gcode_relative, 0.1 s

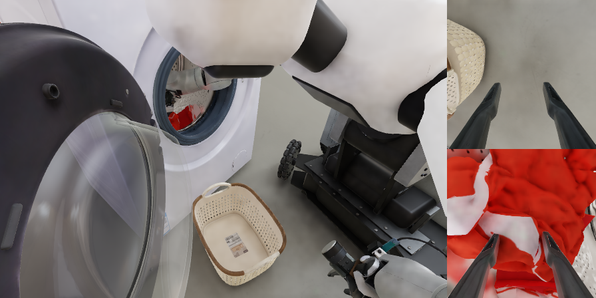R 235 -487 331, 27 -26 -93, 10 -95 29, 41. L -5 174 196, -4 -31 -95, -32 91 -28, 41. Camera 320 233 738, -34 -71 -62, -90 44 0

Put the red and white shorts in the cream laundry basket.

T1 G91 G1 X2.0 Y1.2 Z-3.8 A-0.2 B-1.2 C0.7 S41.1
T2 G91 G1 X0.0 Y0.0 Z0.0 A0.0 B0.0 C0.0 S41.0
